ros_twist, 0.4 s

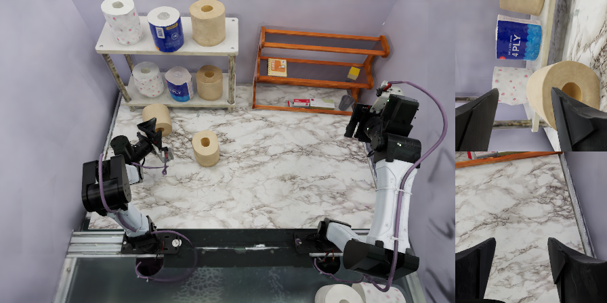R 287 -378 303, 78 -19 -59, -24 -97 0, 64. L 410 303 135, 79 -60 -11, -21 -11 -97, 64. Camera -159 39 958, 49 -1 -87, -1 -100 0

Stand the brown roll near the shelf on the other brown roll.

right_twist: {linear: {x: 0.000, y: 0.000, z: 0.000}, angular: {x: 0.00, y: 0.00, z: 0.00}}
right_gripper: {position: 0.064}
left_twist: {linear: {x: 0.020, y: 0.030, z: -0.118}, angular: {x: 0.13, y: -0.01, z: -0.02}}
left_gripper: {position: 0.064}
